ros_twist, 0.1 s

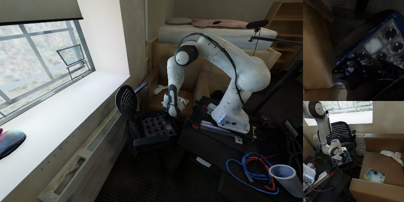R 389 22 -232, -3 -3 -100, -14 99 -3, 45. Camera 117 684 618, 44 -63 -65, -82 -57 0

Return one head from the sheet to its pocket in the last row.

twist: {linear: {x: -0.002, y: 0.000, z: 0.005}, angular: {x: 0.00, y: 0.00, z: 0.00}}
gripper: {position: 0.027}
